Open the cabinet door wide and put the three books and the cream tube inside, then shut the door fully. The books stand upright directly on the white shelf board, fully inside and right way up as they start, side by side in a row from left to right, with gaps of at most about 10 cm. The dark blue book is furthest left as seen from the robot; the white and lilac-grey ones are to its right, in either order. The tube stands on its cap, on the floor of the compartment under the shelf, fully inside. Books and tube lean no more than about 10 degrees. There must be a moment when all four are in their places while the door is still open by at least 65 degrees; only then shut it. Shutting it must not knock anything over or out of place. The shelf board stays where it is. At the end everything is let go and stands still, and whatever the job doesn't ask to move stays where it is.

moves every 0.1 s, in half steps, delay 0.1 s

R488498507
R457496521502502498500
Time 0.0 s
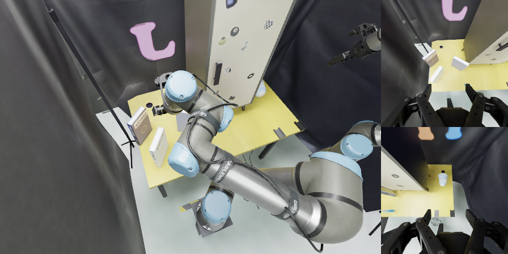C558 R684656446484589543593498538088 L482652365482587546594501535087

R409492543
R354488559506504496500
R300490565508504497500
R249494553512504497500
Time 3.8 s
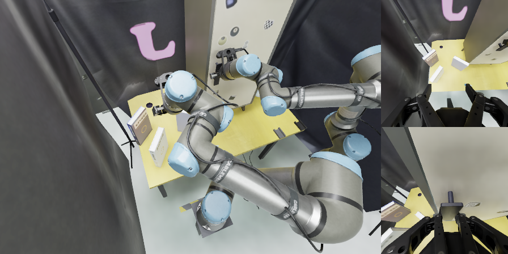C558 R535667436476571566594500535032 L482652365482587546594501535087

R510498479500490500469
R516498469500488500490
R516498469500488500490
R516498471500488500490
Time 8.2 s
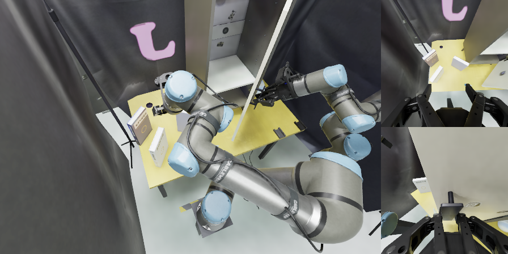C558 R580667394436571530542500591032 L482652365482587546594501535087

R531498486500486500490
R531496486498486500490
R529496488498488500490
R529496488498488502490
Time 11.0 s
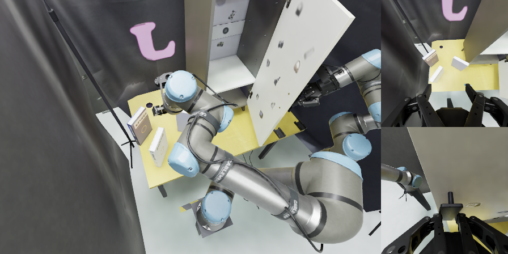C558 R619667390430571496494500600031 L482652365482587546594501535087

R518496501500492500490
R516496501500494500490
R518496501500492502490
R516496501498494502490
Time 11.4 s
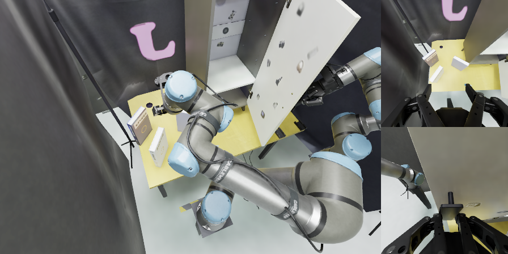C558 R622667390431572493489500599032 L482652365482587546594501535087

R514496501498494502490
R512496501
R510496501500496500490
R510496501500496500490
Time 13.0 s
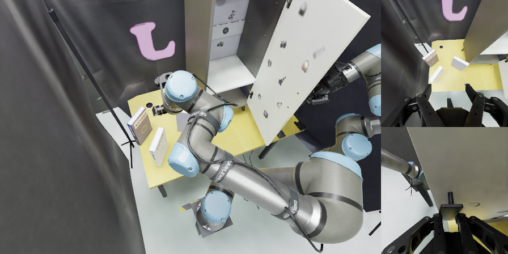C558 R629667391431571487482500598031 L482652365482587546594501535087

R504496500
R506496500
R504496498
R502496498
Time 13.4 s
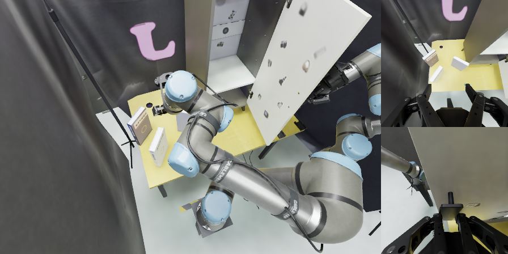C558 R630667392431571487481499598031 L482652365482587546594501535087

R500496498
hold
R500496498
R500496498
R500496498
R500496498
R500496498 L500508502
R500496498 L505530510496498500500
R500496498 L511562519490496501500
R500496498 L522592530486492501500
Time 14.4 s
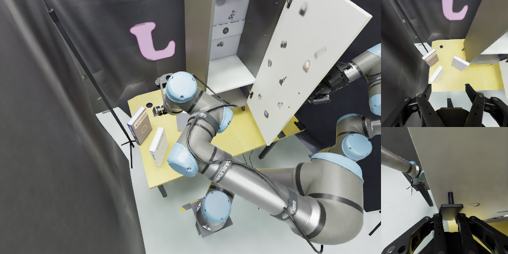C558 R630667392431571487481499598031 L482655366481588545593502536087

R500496498 L533616538484490503500
R500496498 L547632541486488507500
R500496498 L561640540489488513500
R500496498 L577642534493486517500
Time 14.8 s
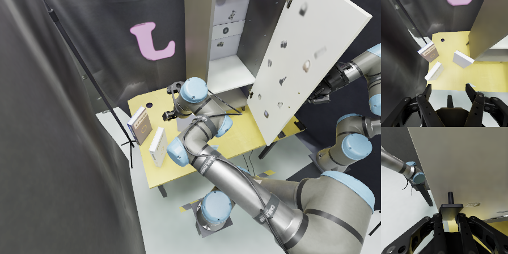C558 R630667392431571487481499598031 L489675372476590536591508541087

R500496498 L588636525498486520500
R500496498 L593624513503486520500
R500496498 L592606499508488521500
R500496498 L585588488511488519500
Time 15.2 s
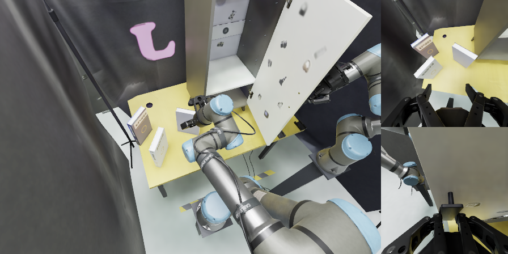C558 R630667392431571487481499598031 L504699377462587532585519549087

R500496498 L575568480513490517500
R500496498 L557550480513494511500
R500496498 L535528485509496507500
R500496498 L514514493
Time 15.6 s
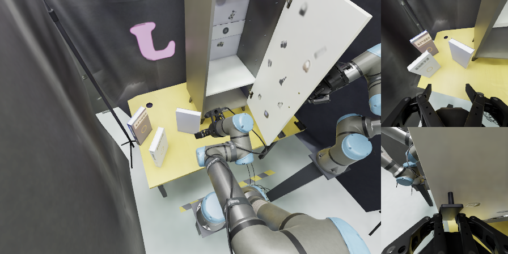C558 R630667392431571487481499598031 L516711374453580536580523555087

R500496498 L504504498
R500496498
R500496498
R500496498
R500496498
R500496498
R500496498
R500496498
R500496498 L500502502
R500496498 L503510508500496500500
R500496498 L507522516502492500500
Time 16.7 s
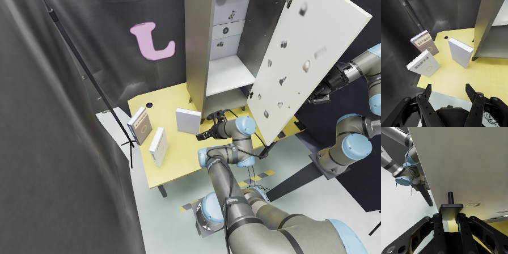C558 R630667392431571487481499598031 L517712373451579537580523556087

R500496498 L512534525502488500500
R500496498 L516544533504484502500
R500496498 L523558538504480502500
R500496498 L531570540506478506500
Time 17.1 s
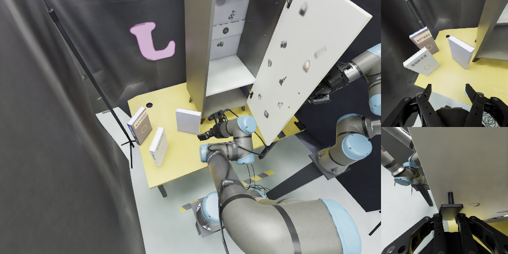C558 R630667392431571487481499598031 L520719377448579533575523562087

R500496498 L539582539508476505500
R500496498 L547592537511476509500
R500496498 L550600530515478511500
R500496498 L556606522517480513500
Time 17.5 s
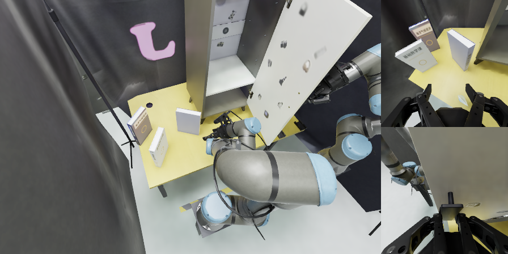C558 R630667392431571487481499598031 L528736384439574529562522575087

R500496498 L559610512521482512500
R500496498 L560610504523482514500
R500496498 L558610492525486514500
R500496498 L553604484525488514500
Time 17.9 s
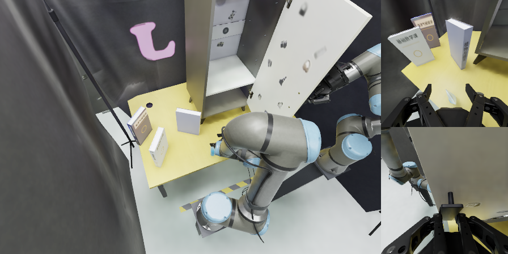C558 R630667392431571487481499598031 L538756385430564531552516584087

R500496498 L548598476527492512500
R500496498 L542586473525494510500
R500496498 L534574471523496508500
R500496498 L526558474519498507500
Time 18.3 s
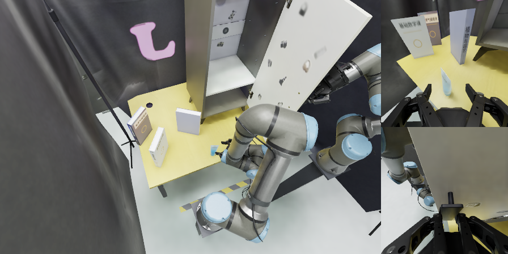C558 R630667392431571487481499598031 L546772380424553537547506588087

R500496498 L518544479516500505500
R500496498 L511526485510500503500
R500496498 L504512496
R500496498
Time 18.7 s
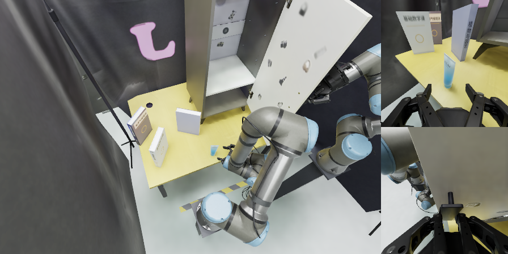C558 R630667392431571487481499598031 L548778377423548541547500588087

R500496498
R500496498
R500496498
R500496498
R500496498
R500496498
R500496498
R500496498 L496506504
R500496498 L483522515
R500496498 L464540529
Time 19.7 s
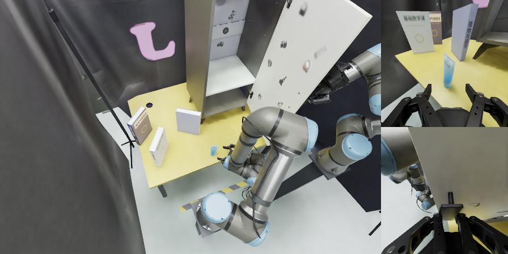C558 R630667392431571487481499598031 L548779378423548541547500588087

R500496498 L447552536
R500496498 L440554533
R500496498 L444548524
R500496498 L461532513
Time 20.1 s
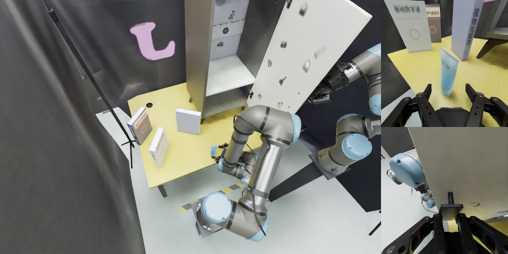C558 R630667392431571487481499598031 L538788384423548541547500588087

R500496498 L480516505
R500496498 L496504500
R500496498
R500496498
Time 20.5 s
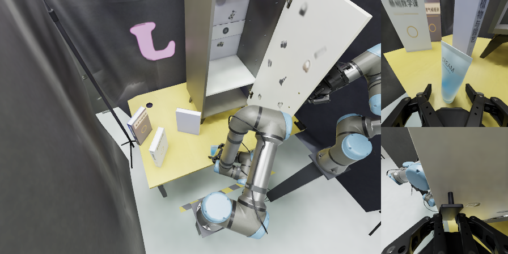C558 R630667392431571487481499598031 L535790385423548541547500588087

R500496498
R500496498
R500496498
R500496498
R500496498
R500496498 L500500500500500500460
R500496498 L500498502500500500460
R500496498 L500498502500500500460
R500496498 L500498502500500500460
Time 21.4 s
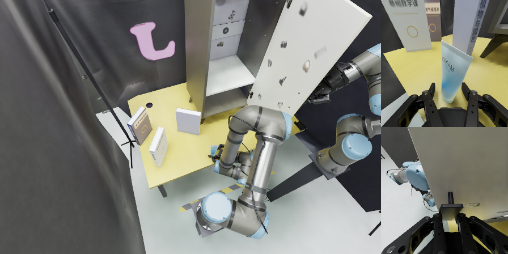C558 R630667392431571487481499598031 L535790385423548541547500588064

R500496498 L500500500500500500460
R500496498 L498500500500500500460
R500496498 L498500500500500500465
R500496498 L498498500500500500466
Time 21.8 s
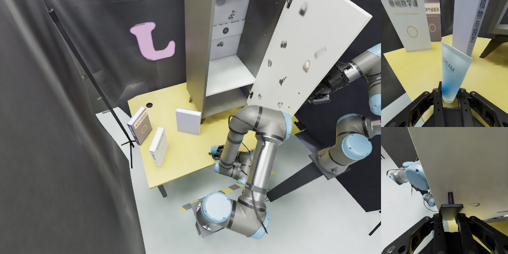C558 R630667392431571487481499598031 L535790385423548541547500588034

R500496498 L500480500500500500466
R500496498 L500460502
R500496498 L508434531500512500490
R500496498 L516426559500522500490
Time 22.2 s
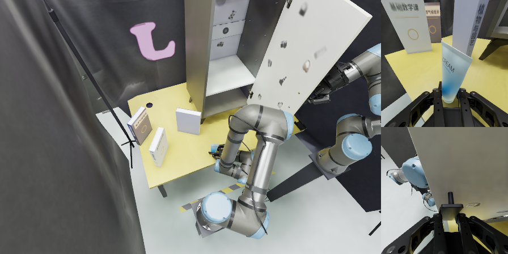C558 R630667392431571487481499598031 L536786386423549541548500588034

R500496498 L521424587500532500490
R500496498 L521430595500532500490
R500496498 L520434601500536500490
R500496498 L518434603502536500490
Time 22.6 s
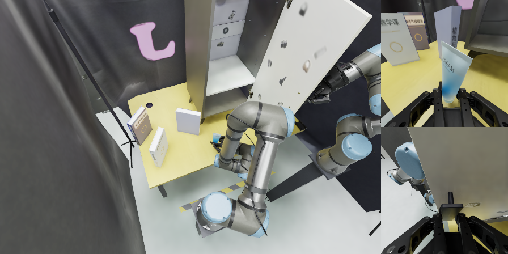C558 R630667392431571487481499598031 L540772402433549556565501576034

R500496498 L514434603502536500490
R500496498 L510432604502534500490
R500496498 L506432602500534500490
R500496498 L504432602500536500490
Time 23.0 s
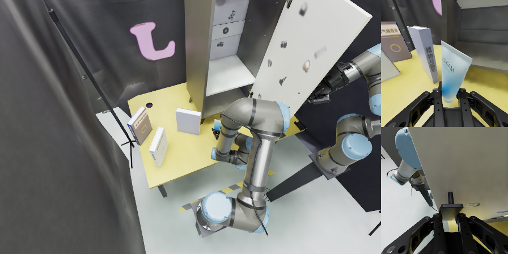C558 R630667392431571487481499598031 L542762418446549568579501562034

R500496498 L501438592500532500490
R500496498 L498446582502528500490
R500496498 L498468548502516500490
R500496498 L498484520502508500490
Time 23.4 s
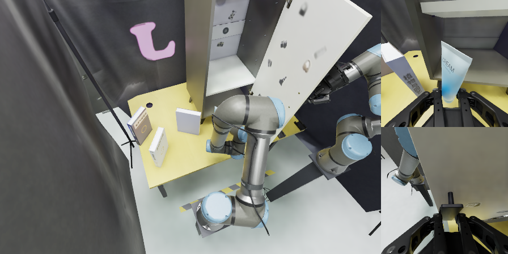C558 R630667392431571487481499598031 L542751435461549578590500544034

R500496498
R500496498
R500496498
R500496498
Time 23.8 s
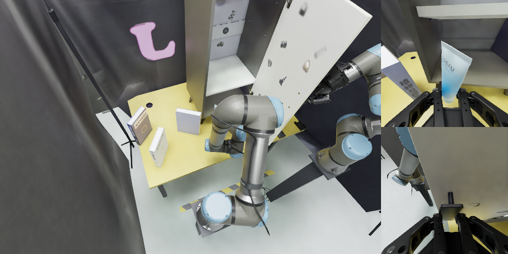C558 R630667392431571487481499598031 L542751435462549578590500544034

R500496498
R500496498
R500496498
R500496498 L505508544498508500490
R500496498 L510522638498526498490
R500496498 L508530718498544500490
R500496498 L501526698500542500490
R500496498 L498514604500524502490
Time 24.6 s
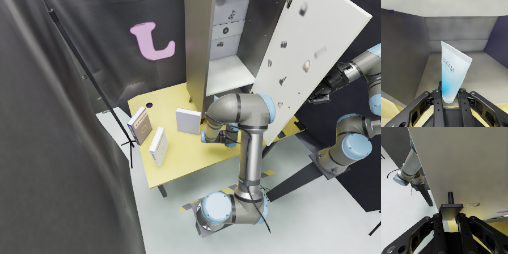C558 R630667392431571487481499598031 L543753465479549585597500525034

R500496498 L500508526500506500490
R500496498 L500506498
R500496498 L500506498
R500496498 L502506498
R500496498 L502506500
R500496498 L502504500
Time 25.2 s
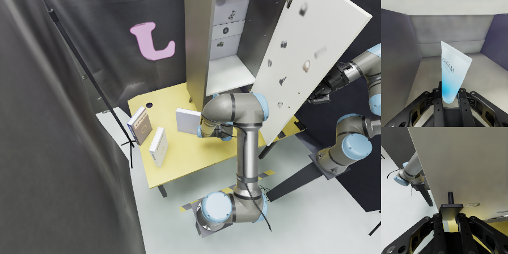C558 R630667392431571487481499598031 L543754468481548585598500522034

R500496498
R500496498
R500496498
R500496498 L500502500
R500496498 L500504500
R500496498 L500506500
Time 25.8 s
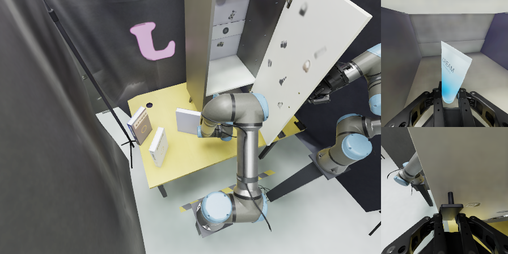C558 R630667392431571487481499598031 L543755468481549585598500522034

R500496498 L500504500
R500496498 L500504500
R500496498 L500504500
R500496498 L500506500
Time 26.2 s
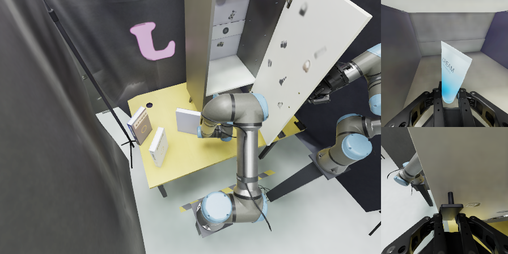C558 R630667392431571487481499598031 L543756468481549585598500522034

R500496498 L500506500
R500496498 L500506500
R500496498 L500504500
R500496498 L500506500
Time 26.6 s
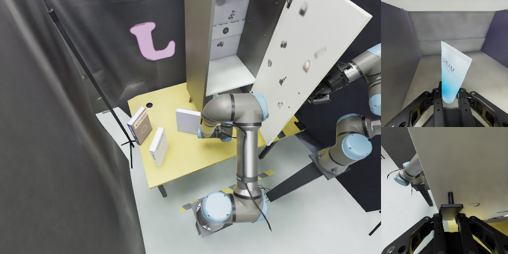C558 R630667392431571487481499598031 L543757468481549585598500522034

R500496498 L500500500
R500496498
R500496498 L500498498
R500496498 L500496498
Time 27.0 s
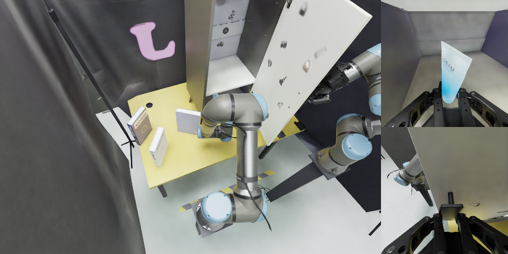C558 R630667392431571487481499598031 L543757468481549585598500522034

R500496498 L500494498
R500496498 L500494500
R500496498 L500494500
R500496498
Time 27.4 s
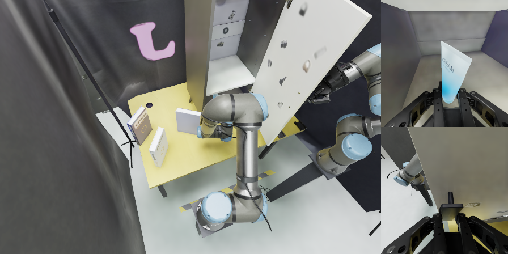C558 R630667392431571487481499598031 L543756468481549585598500522034

R500496498
R500496498
R500496498
R500496498
R500496498
R500496498 L500500500500500500528
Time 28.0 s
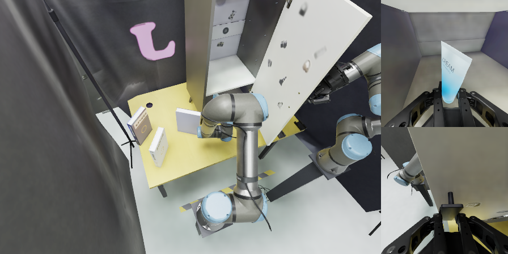C558 R630667392431571487481499598031 L543756468481549585598500522034

R500496498 L500500500500500500528
R500496498 L500500500500500500528
R500496498 L500500500500500500522
R500496498 L505486482500500500509
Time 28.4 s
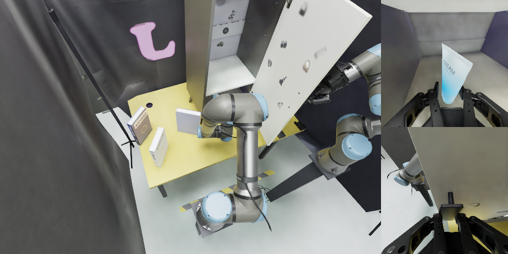C558 R630667392431571487481499598031 L543756468481549585598500522062

R500496498 L509474461
R500496498 L517450427
R500496498 L521438408
R500496498 L517432404500508500500
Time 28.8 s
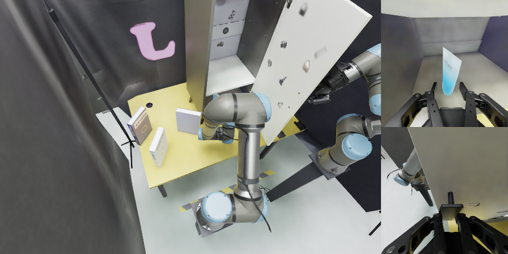C558 R630667392431571487481499598031 L545750459481549585598500522062

R500496498 L512436413498516500500
R500496498 L498454440496530500500
R500496498 L489468461494538500500
R500496498 L478480478492544501500
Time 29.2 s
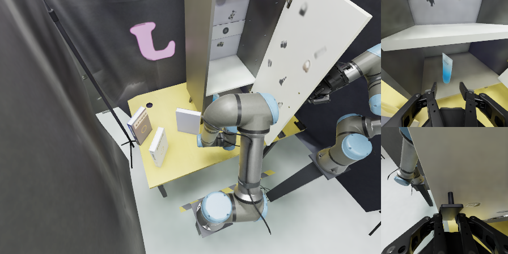C558 R630667392431571487481499598031 L547740445491550586600500510062

R500496498 L480480477492544501500
R500496498 L478478478492544501500
R500496498 L480480477492544501500
R500496498 L478480476492544503500
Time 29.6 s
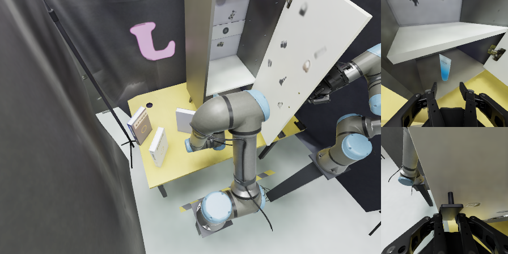C558 R630667392431571487481499598031 L543736441515555582598500482062

R500496498 L480480475492544503500
R500496498 L478480476492544503500
R500496498 L480478477494542502500
R500496498 L478478480494542504500
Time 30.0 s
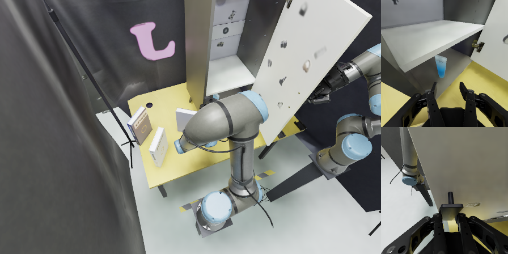C558 R630667392431571487481499598031 L539733436538560570588499453061

R500496498 L476476480496542506500
L500500500500500500500
L500500500500500500500
hold
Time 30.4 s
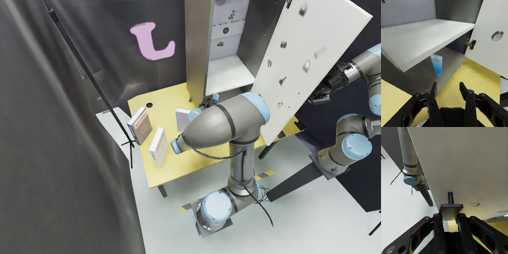C558 R630667392431571487480500598031 L539732434542560568585499448062

L506504498
hold
hold
L505486486
L512470469500502502500
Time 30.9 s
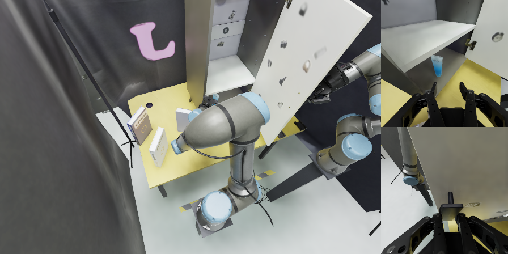C558 R630667392431571487480500598031 L540732434541560569586499449062

L497452458502516502500
L479450459502530502500
L457452465502540500500
L455456467502542500500
